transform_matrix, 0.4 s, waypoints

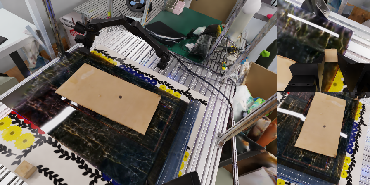R 251 -518 23, 16 -33 -93, -90 -44 0, 26. Camera 891 190 797, -57 -21 -79, -50 86 13
matrix: 0.412 -0.897 0.162 0.251 -0.832 -0.442 -0.334 -0.518 0.372 0.003 -0.928 0.023; gripper: 0.026

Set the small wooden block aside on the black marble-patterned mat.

matrix: 0.409 -0.898 0.164 0.251 -0.833 -0.441 -0.335 -0.518 0.373 0.001 -0.928 0.018; gripper: 0.016
